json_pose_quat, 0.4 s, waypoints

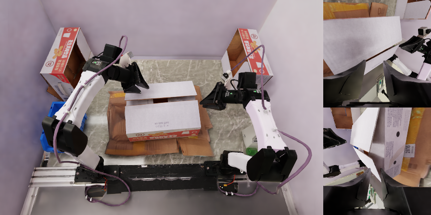R 242 -193 234, 41 72 -55, -1 -60 -80, 30. L 301 82 275, 27 -66 -70, -3 -73 68, 50. Camera -191 45 943, 50 -6 -86, -5 -100 4
{"right": {"position": [0.242, -0.193, 0.234], "rotation": [0.433, -0.876, 0.100, -0.187], "gripper": 0.030}, "left": {"position": [0.301, 0.082, 0.275], "rotation": [0.363, 0.921, 0.037, 0.134], "gripper": 0.050}}

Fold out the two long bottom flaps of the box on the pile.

{"right": {"position": [0.243, -0.193, 0.234], "rotation": [0.432, -0.876, 0.097, -0.190]}, "left": {"position": [0.312, 0.072, 0.222], "rotation": [0.347, 0.926, 0.056, 0.137]}}
